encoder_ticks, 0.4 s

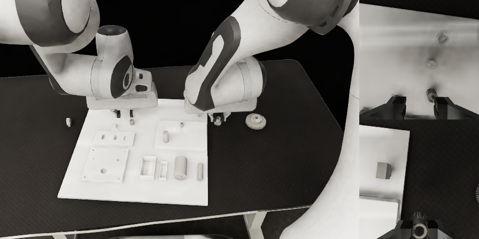R joints 6 27 3 -132 -5 158 59, 510 -161 57, -1 -1 -100, -1 -100 1, 15. L joints -16 33 2 -122 -2 155 32, 552 115 50, 0 1 -100, 0 -100 -1, 29. Camera -122 3 726, 69 -5 -73, -7 -100 0
2119,2354,2087,547,1993,3848,2722,15,1863,2425,2074,664,2027,3806,2417,29

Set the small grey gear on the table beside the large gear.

2063,2353,2092,504,1998,3892,2657,0,1850,2429,2069,670,2022,3805,2402,31
